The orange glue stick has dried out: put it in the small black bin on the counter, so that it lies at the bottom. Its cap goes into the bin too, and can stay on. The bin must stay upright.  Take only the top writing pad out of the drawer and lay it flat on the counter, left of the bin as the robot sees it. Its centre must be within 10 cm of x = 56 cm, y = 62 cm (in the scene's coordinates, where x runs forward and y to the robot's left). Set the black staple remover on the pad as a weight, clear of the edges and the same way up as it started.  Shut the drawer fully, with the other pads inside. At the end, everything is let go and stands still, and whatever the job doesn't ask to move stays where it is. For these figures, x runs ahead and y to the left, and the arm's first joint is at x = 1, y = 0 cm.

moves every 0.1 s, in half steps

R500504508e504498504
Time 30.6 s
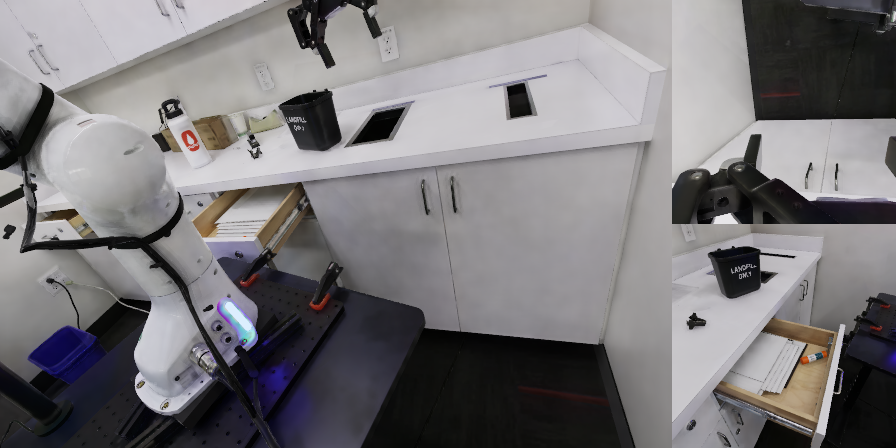C531 R503518394518596480414526544088e400439329

R495512534494494500500e518492518
R491530574490488500500e539484543
R480550622484482498500e561476573
R465574667478476496500e580472607
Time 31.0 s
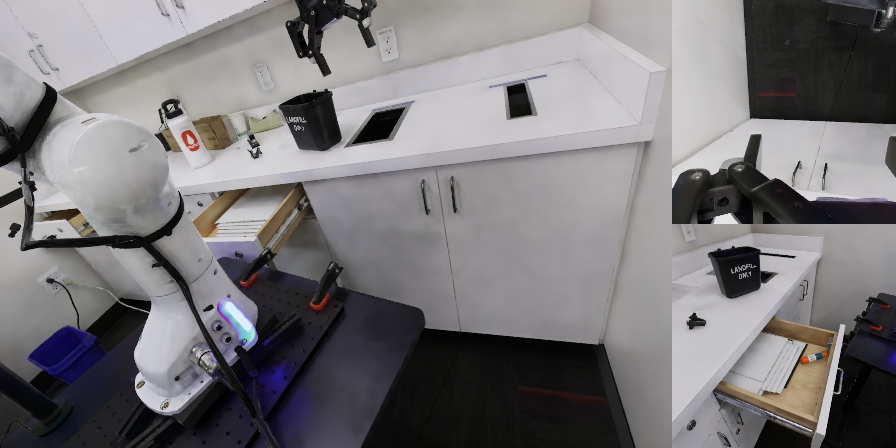C531 R499522404520595478411527537088e404437334

R441602705474470496500e596476642
R410632729472462498500e601486674
R435602669478472498500e578494639
R407622672478468498500e569508655
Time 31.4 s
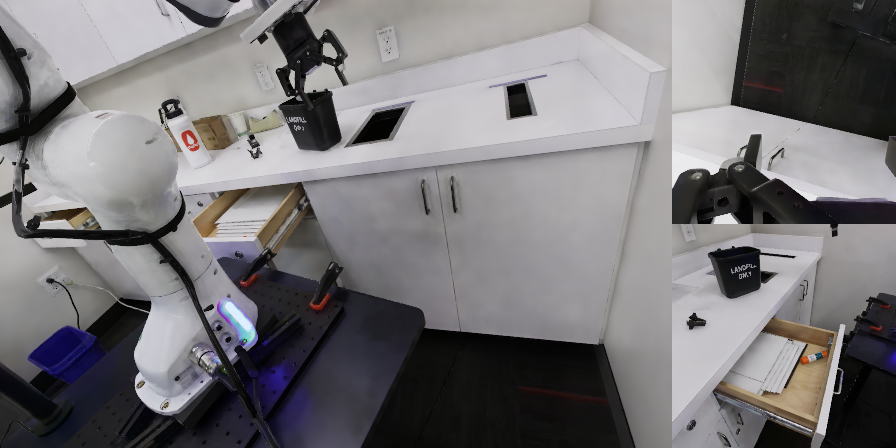C531 R484540432524592470406530517088e415435353

R369644676480464500500e559524669
R394612636486472500500e542524631
R344642639486468502500e535540649
R300666629486462506500e523556662
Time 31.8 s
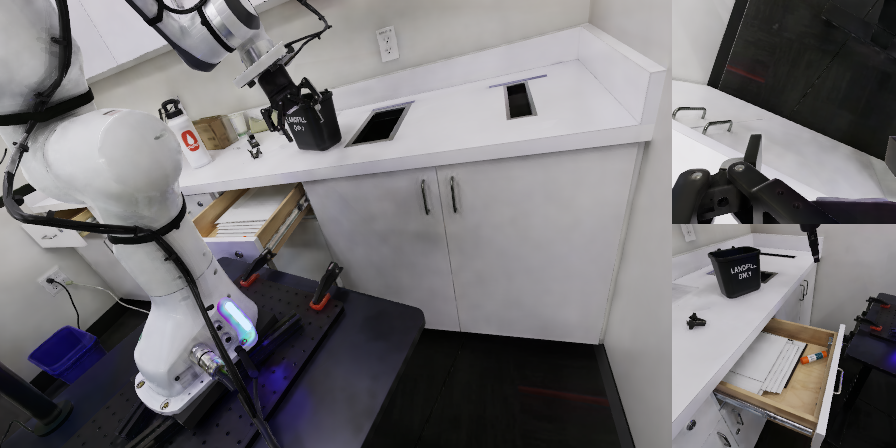C531 R462559453528590467404529498088e421439373

R344628597490472504500e514548626
R303650583488468506500e504564640
R279660562488468510500e492578642
R333620545492476508500e492564606
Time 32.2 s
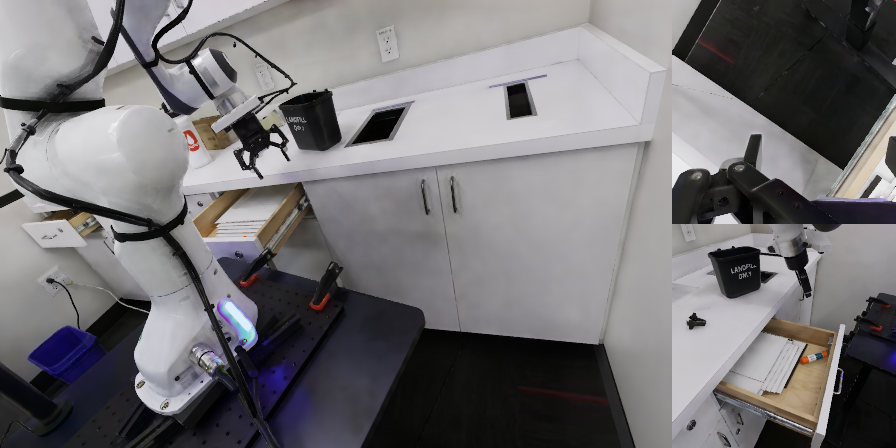C531 R429582463529589466405523479088e421447391

R310630525492476510500e484574608
R306626507492478512500e478578602
R300622491492478514500e472582596
R322606483492482512500e471576582
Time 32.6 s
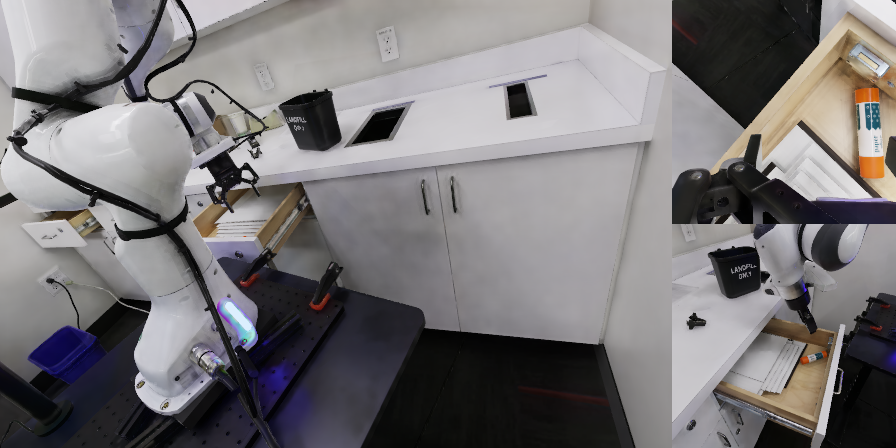C531 R399600461527589464407514466088e417456405

R374576488494488508500e479560560
R438544503498494504500e489538536
R482518514
R504504518
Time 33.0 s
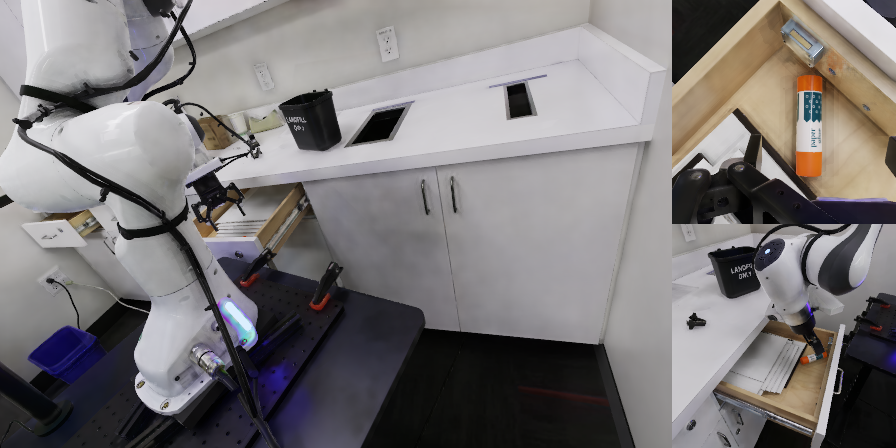C531 R386607458526589462408510462088e414463411

R508498516
R508498514
R508500510
R506500508
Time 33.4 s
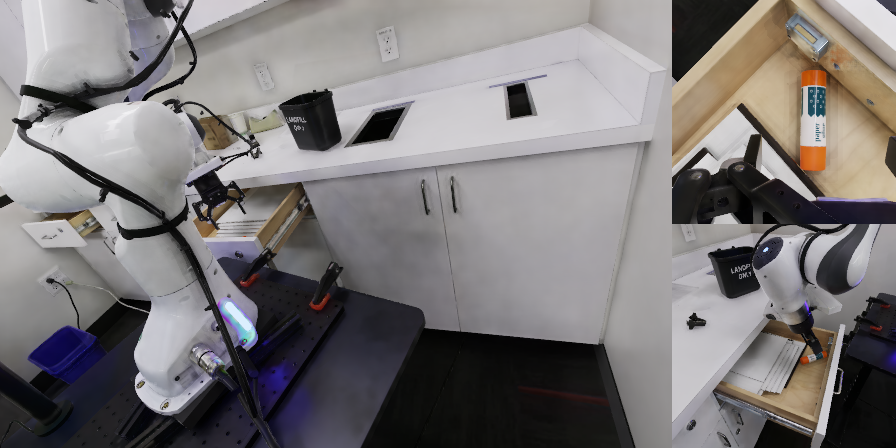C531 R387607460526589463408511462088e414463411

R504500504
hold
hold
hold
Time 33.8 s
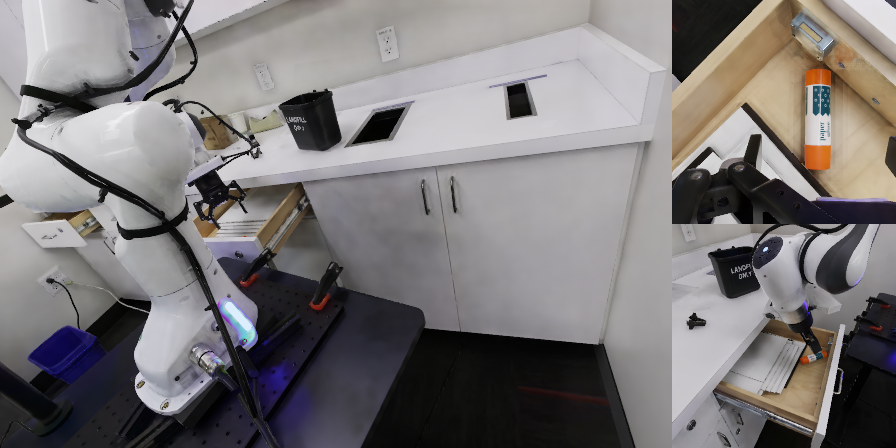C531 R388607460526589464408511462088e414463411

hold
hold
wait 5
R498526498486502496460
R496552496472504490460
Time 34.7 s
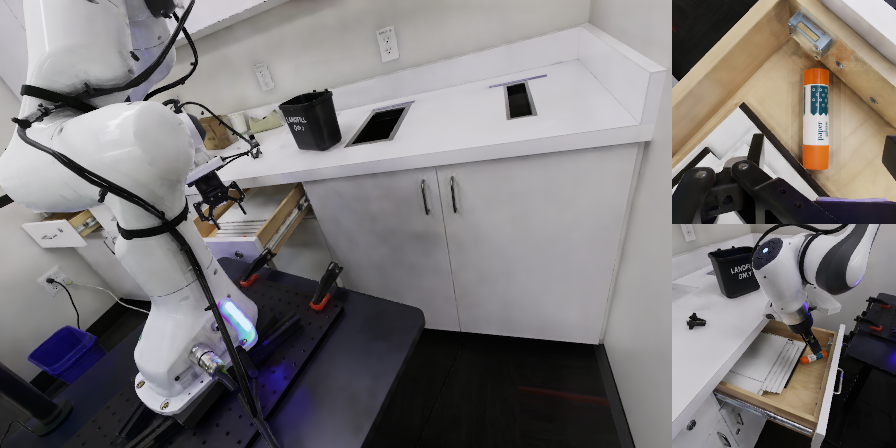C531 R387608460526589462408511462079e414465413

R496574496462506487460
R492588500458506485469
R494590504468504487478
R496584508478502492488
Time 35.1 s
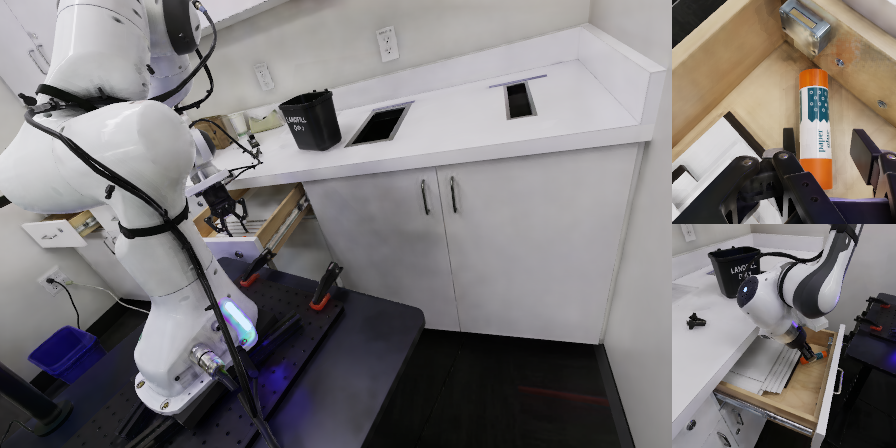C531 R387620459529580448408510463044e413478422

R498560508488500494500
R502534508492500496500
R506512506494498494500
R508498506496496494500
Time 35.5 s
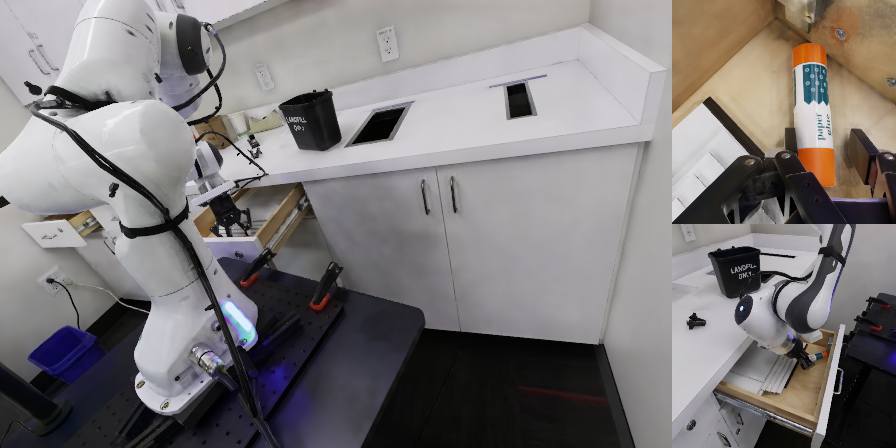C531 R386627459528579446407508464043e412486426

R508494504496496494500
R508492500496496494500
R508494498496496494500
R510494498494496494500
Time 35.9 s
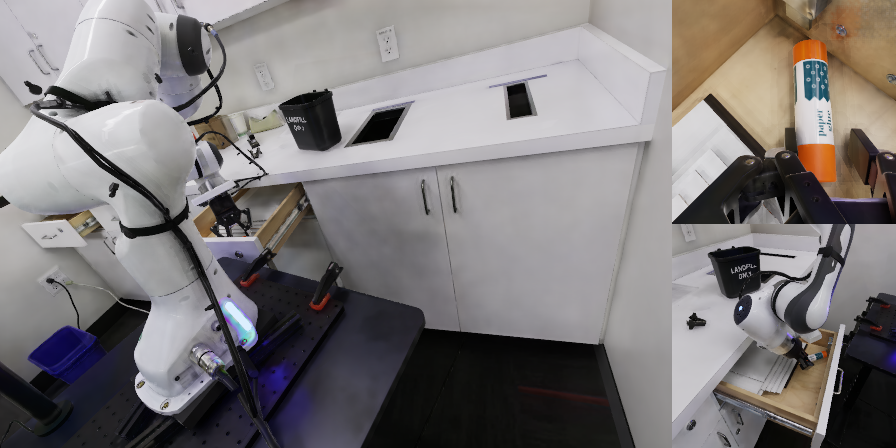C531 R386627460528579446407509465043e412487426

R510494498494496494492
R506496500496496496492
R500498500498496498460
R500500498498498500465
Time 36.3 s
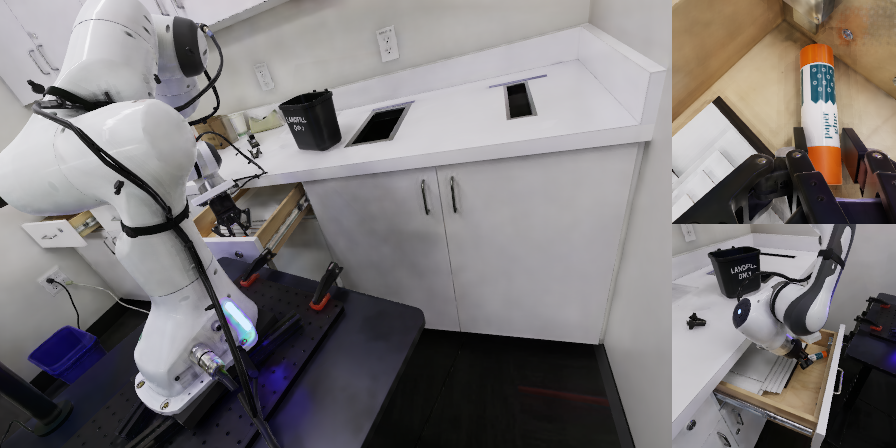C531 R387627460532577445408511463029e410487426

R500500498498500502469
R500500498498500502473
R500500498498502502473
R498500498498502502473
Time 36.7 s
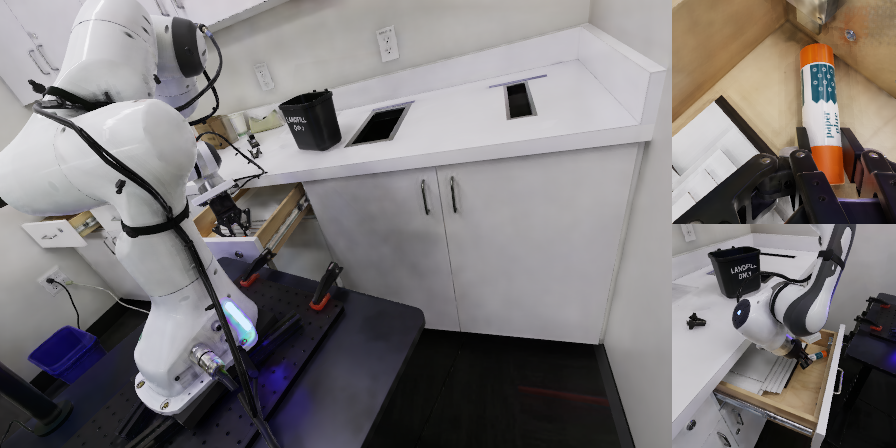C531 R387627460532577445408511462027e409487426

R496500498
R496500498
hold
hold
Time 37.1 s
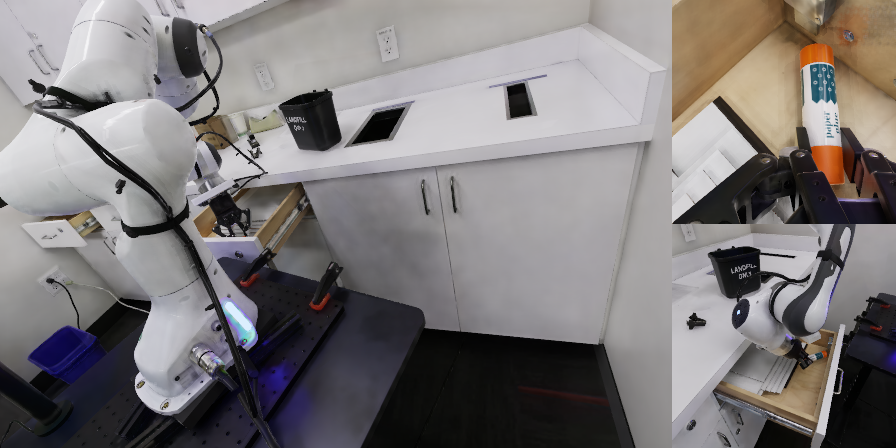C531 R387627460532577445408511462027e409487426

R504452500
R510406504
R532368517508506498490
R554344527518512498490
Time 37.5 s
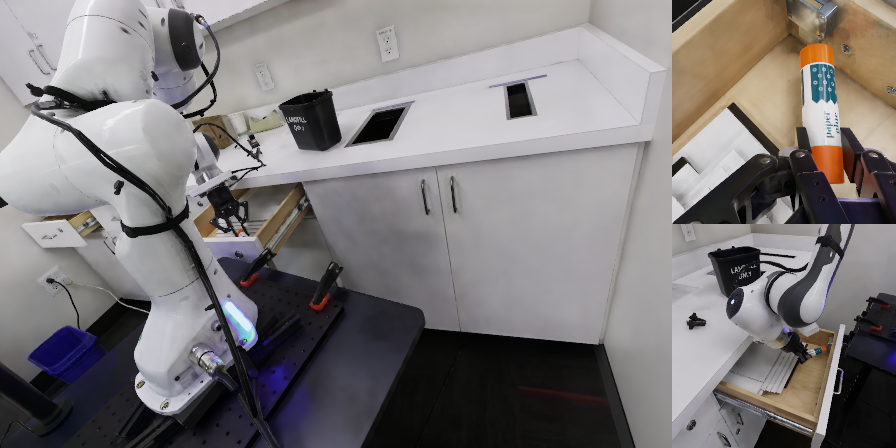C531 R388621462531577444408511463027e410484425

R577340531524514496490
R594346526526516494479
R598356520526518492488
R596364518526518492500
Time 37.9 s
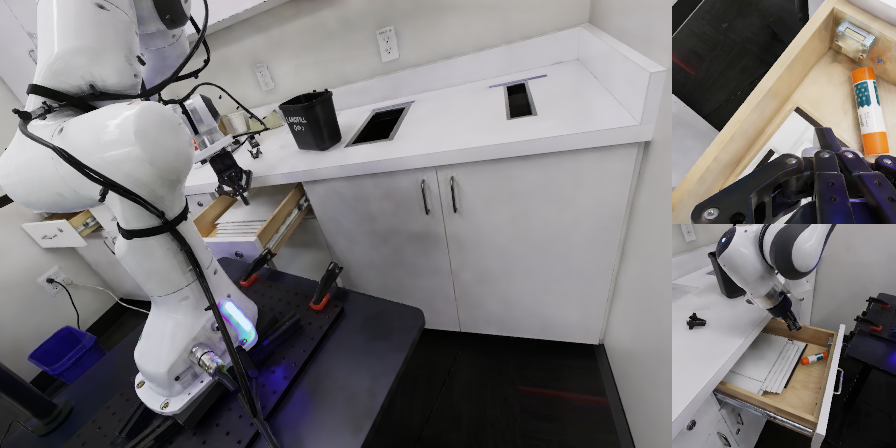C531 R401596471528583451405517475000e416468415

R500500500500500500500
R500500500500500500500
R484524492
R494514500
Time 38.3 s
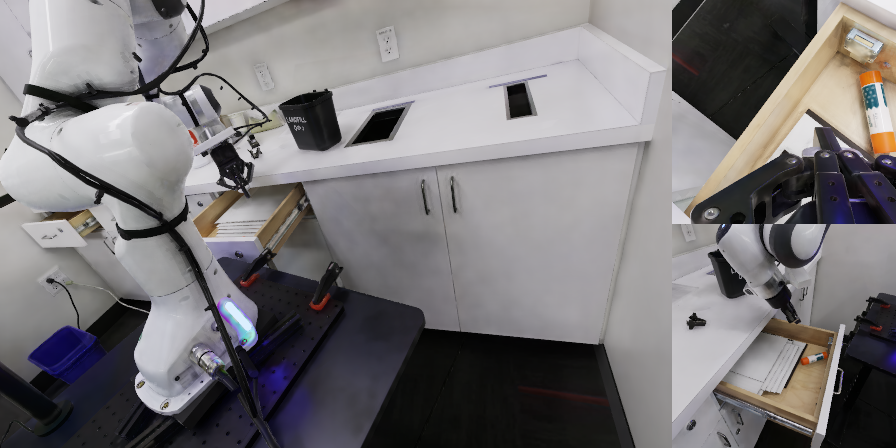C531 R403594471527583451405516475000e417465413

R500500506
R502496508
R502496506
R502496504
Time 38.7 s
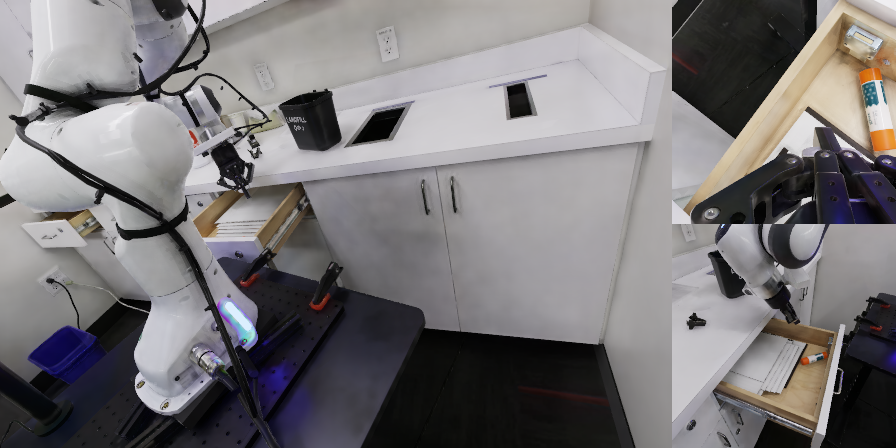C531 R403594472527583452404516475000e417465413

hold
hold
hold
hold
R482518488498498500540
